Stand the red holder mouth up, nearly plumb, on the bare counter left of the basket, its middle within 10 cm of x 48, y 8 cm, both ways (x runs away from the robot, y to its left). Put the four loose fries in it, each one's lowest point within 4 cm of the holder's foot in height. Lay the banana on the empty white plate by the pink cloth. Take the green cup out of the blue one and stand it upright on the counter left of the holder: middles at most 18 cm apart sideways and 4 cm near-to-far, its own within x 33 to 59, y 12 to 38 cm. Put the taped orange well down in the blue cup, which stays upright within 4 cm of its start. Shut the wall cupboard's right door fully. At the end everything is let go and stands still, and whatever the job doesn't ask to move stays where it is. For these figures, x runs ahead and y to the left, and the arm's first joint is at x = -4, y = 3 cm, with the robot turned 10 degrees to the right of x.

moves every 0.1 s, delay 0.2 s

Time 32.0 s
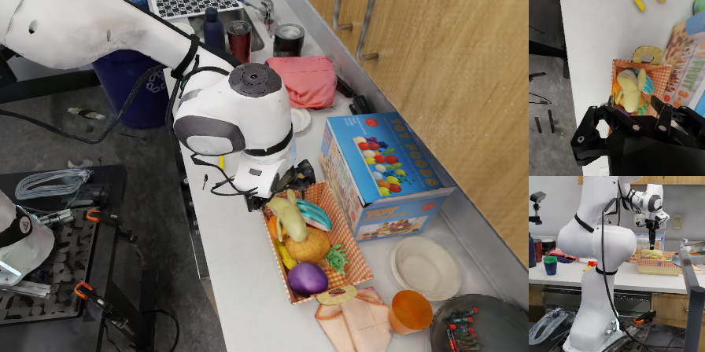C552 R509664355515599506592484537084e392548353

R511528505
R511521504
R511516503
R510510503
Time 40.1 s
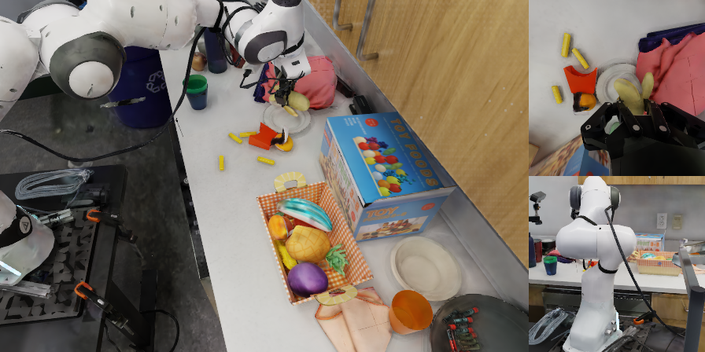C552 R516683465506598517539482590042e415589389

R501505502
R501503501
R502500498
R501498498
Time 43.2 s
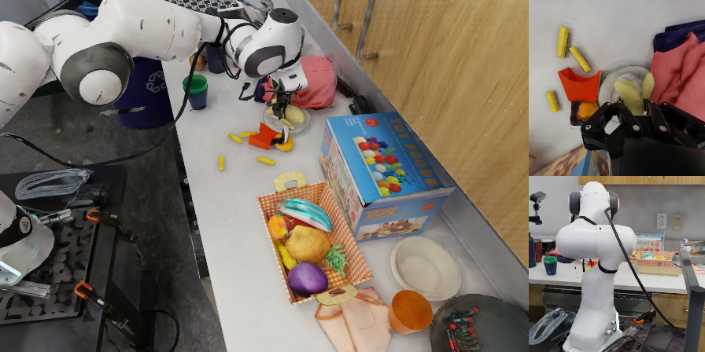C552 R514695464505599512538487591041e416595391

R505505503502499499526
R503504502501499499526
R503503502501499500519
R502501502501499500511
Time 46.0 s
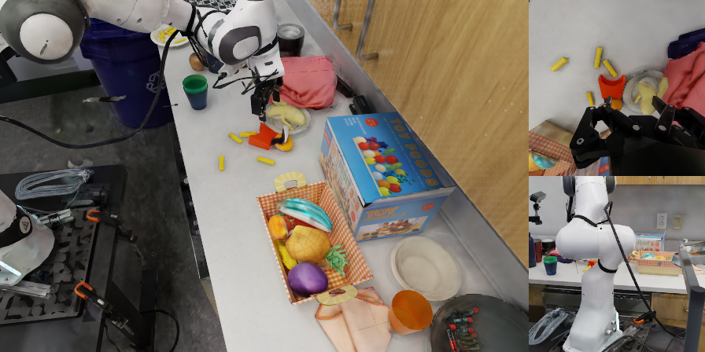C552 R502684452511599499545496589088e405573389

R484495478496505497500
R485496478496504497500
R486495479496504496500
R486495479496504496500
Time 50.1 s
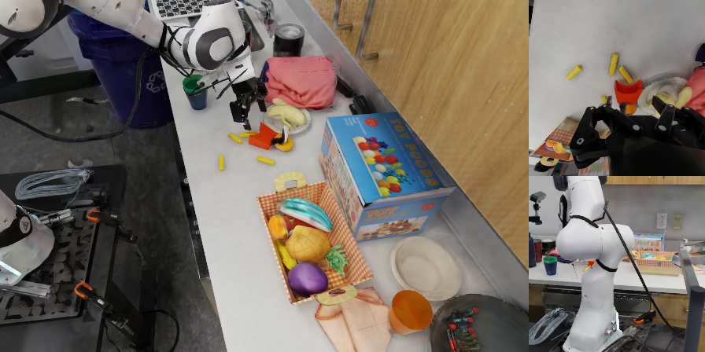C552 R492689446526595483550502587088e395566393

R503511493500500497500
R503510494
R501509496
R501510497
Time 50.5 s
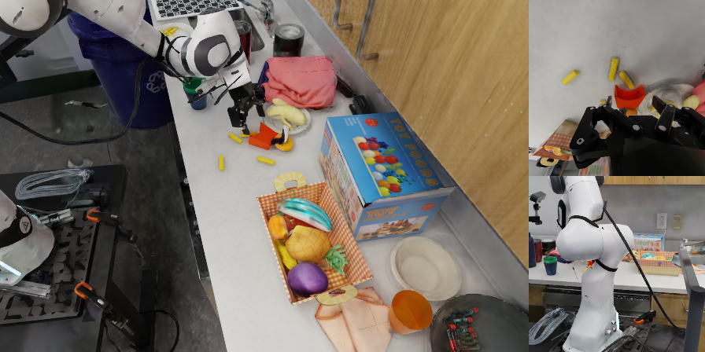C552 R492693446529594481549502587088e395568396

R502509497
R502509498
R503508498
R502505499
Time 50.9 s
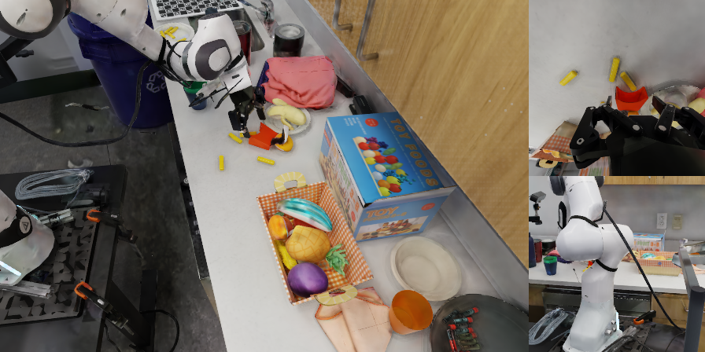C552 R492696445529594481549502587088e395570396

R502503499
R502501500
R502501500
R502501500
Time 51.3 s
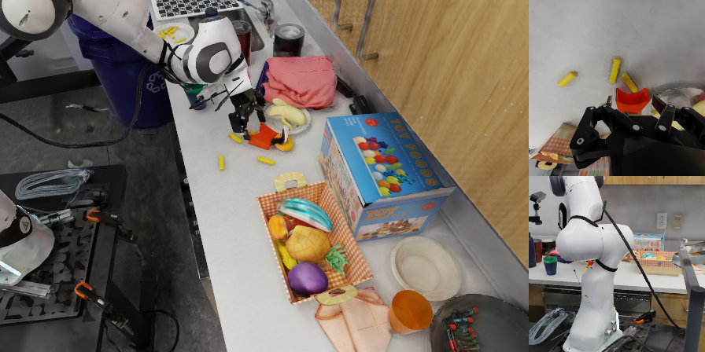C552 R492697445529594481549502587088e396570397

hold
hold
R499501498
R498500498500500500460
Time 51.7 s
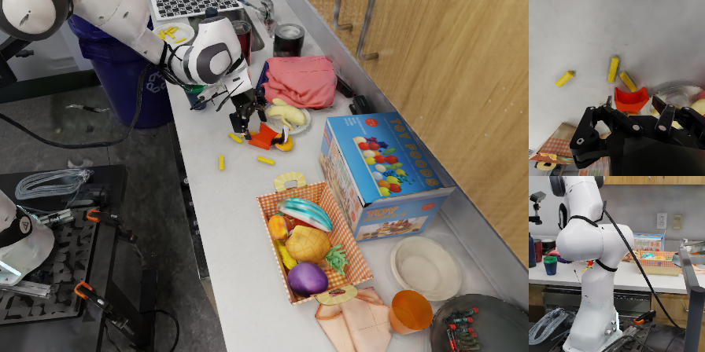C552 R493697445530593482549501587088e396571397

R498499499500500500460
R498499499500500500460
R498498499500500500460
R498499499500500500460
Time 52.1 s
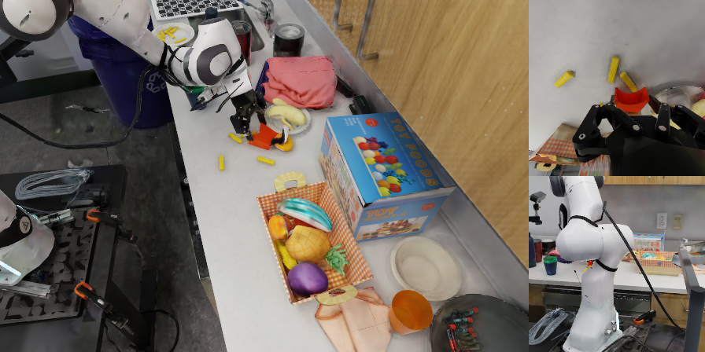C552 R493698445531593482549501587076e396571397

R498499499500500500460
R498499499500500500460
R498499499
R498499499
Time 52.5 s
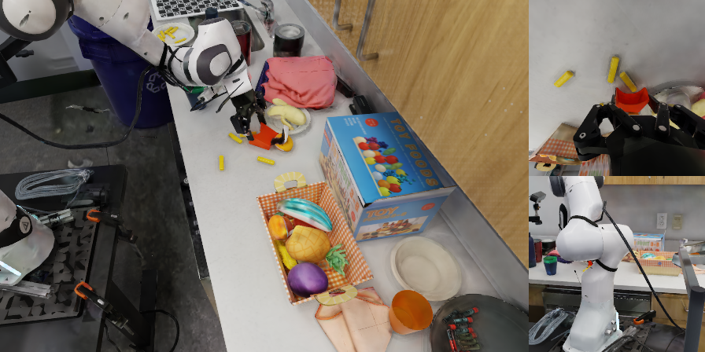C552 R493698445531593482549500587073e396571397

R498499499
R498499499
hold
hold
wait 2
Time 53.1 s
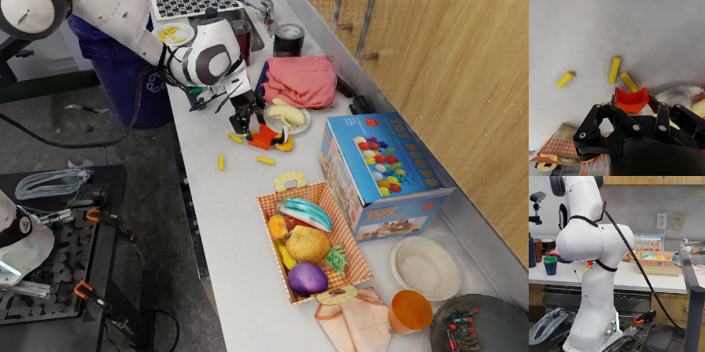C552 R493698444531593482549501587073e395570397

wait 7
R499490500
R498481499
R495466495503502501490
R491454490505504503490
R488456483510509506490
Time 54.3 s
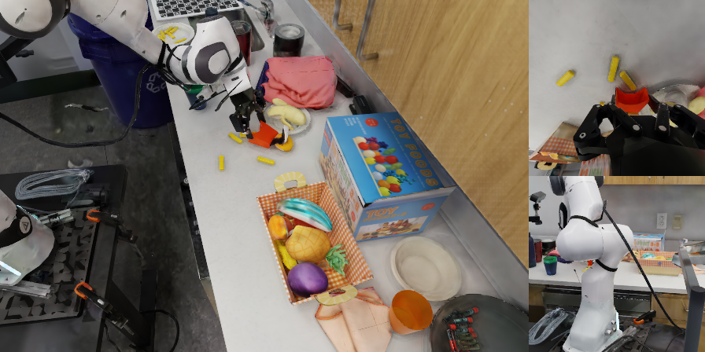C552 R493695445532593483549499587073e395569395

R486462479515512510490
R484472475519514513490
R483479475521514514490
R483484475522514513490
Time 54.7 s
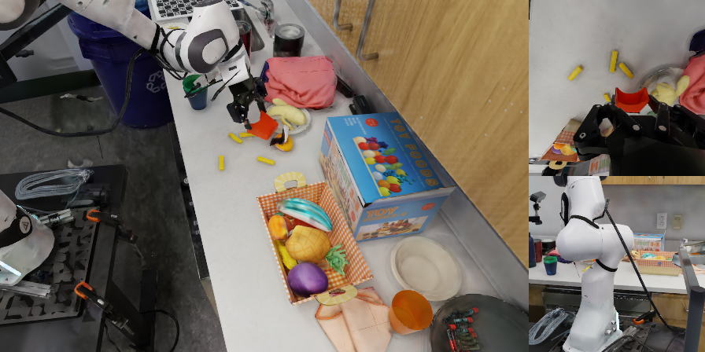C552 R493684443530595488555493583073e392561390

R483487476523514512490
R483490476523513511490
R483491476523513510490
R484493475523514510490
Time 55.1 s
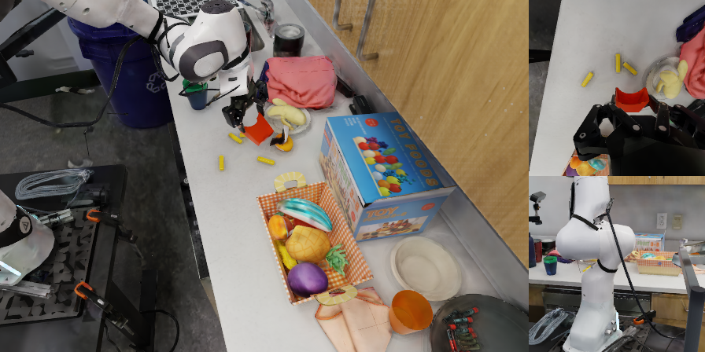C552 R489678434516598507571484569073e392554377

R484494475523514509490
R485495475523514509490
R486496475523514509490
R487497475523515509490
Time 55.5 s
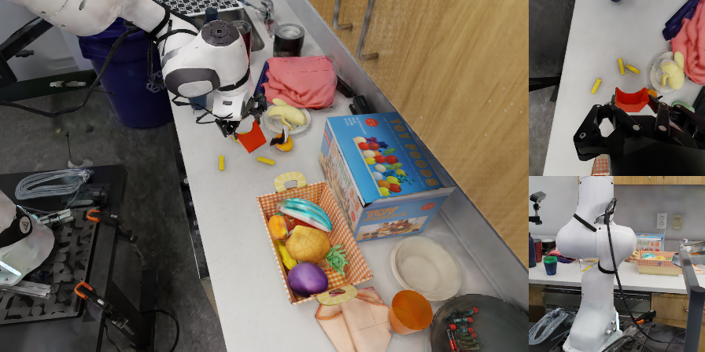C552 R485677426509596526582478552073e391550368

R488498475523515509490
R487498476523514509490
R487498477524514509490
R489497478524514509490
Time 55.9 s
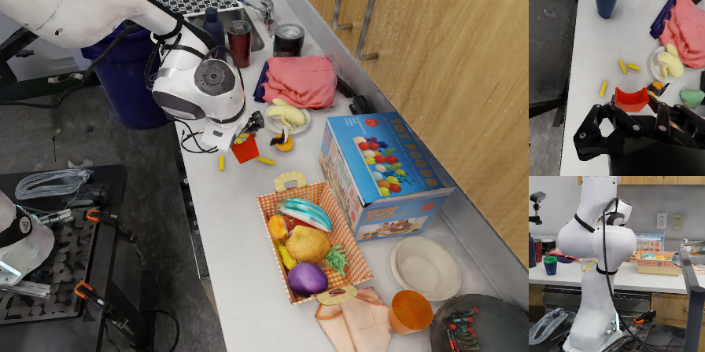C552 R482678417507589545592477533073e390548361

R490497479524514509490
R491497480525515509490
R492497480525515508490
R494498480525515507490
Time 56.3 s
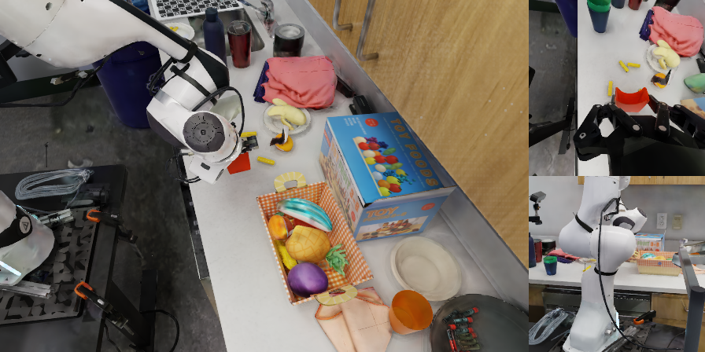C552 R478680409506580560597481516073e391547356

R496499481523514507490
R500499486518512505490
R503500489516510504490
R504500493514509503490
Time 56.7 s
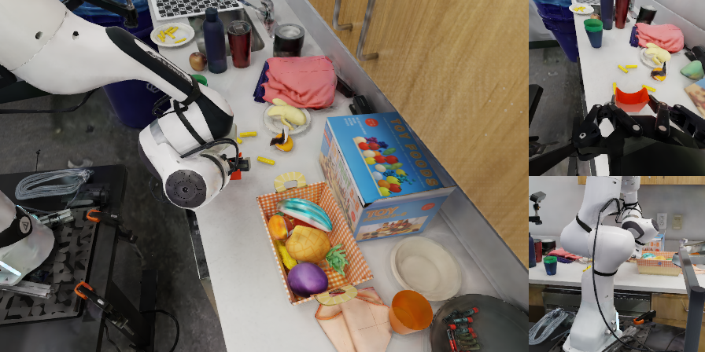C552 R474680401510565575599490496073e392547350

R505500494513508502490
R506501493512508501490
R507501493512507501490
R508501493511507501490
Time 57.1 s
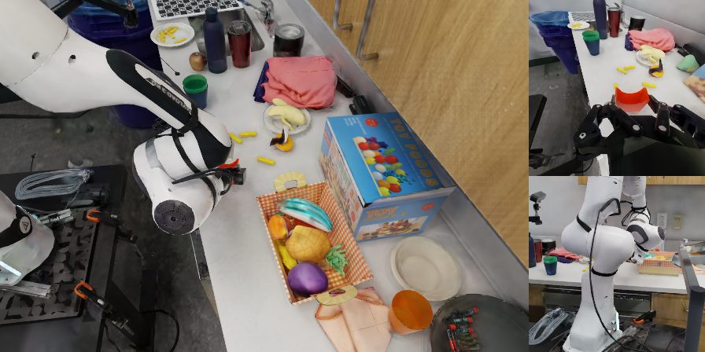C552 R472681398513557581599496487073e393548347

R508501493511507501490
R509500494510506500490
R510499496508505499490
R511498498506504498490
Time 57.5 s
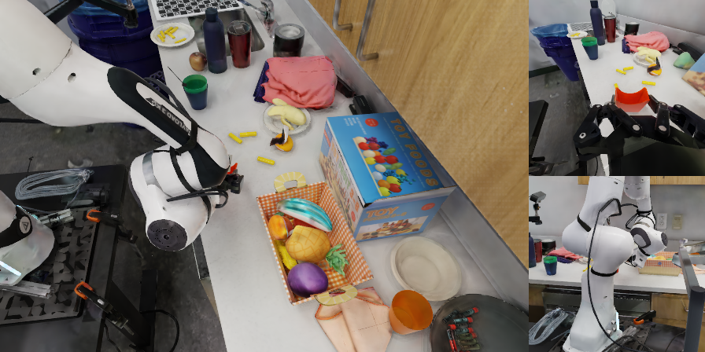C552 R471682395515552584598500482073e394549345

R511498500505503498490
R511497501504503498490
R511497501504502498490
R511498501504502498490
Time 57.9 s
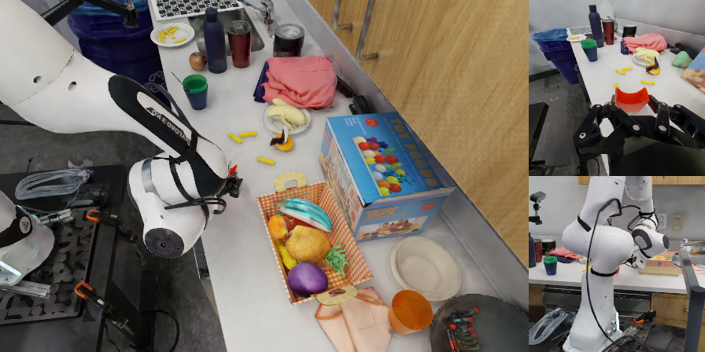C552 R470682394516550585598501480073e395549344

R510499500504502498490
R509500499503501498490
R507501499
R505501500
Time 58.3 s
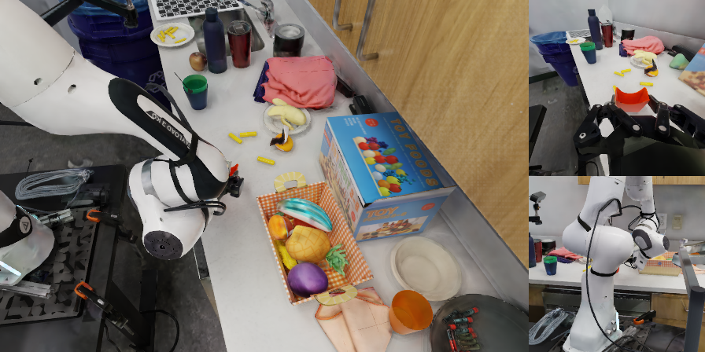C552 R472681395518547586598501479073e396550344

R503500501
R501500502
R499499502
R498499502
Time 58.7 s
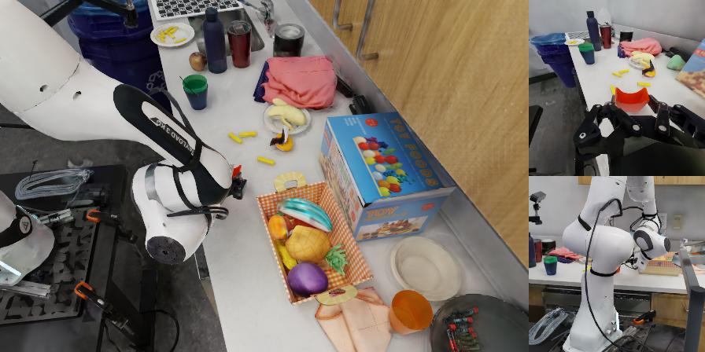C552 R473682394519546587598500479073e397551343

R498499502
R498499501
hold
hold
hold
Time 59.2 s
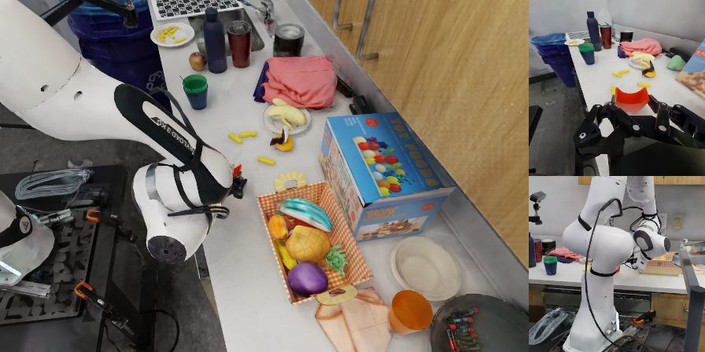C552 R473682394519546587598500479073e397551343

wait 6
R499503500499501500490
R499507501
R499513501499502499490
R499520501499503497490
R500521501499503497490
R500521501499502498490
R501517500
R503513500
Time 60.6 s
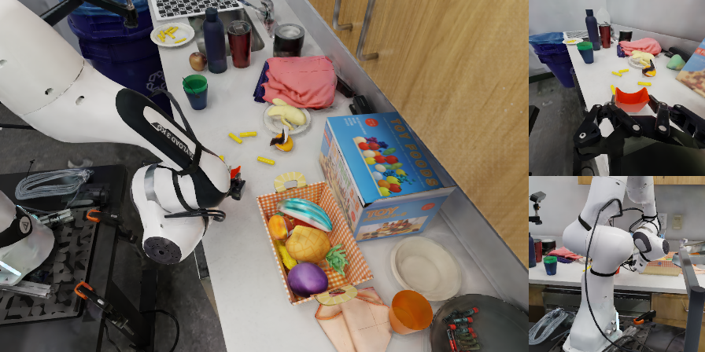C552 R473684395521545587597499477073e398551343

R504510500
R505508500
R505508500
R505508500
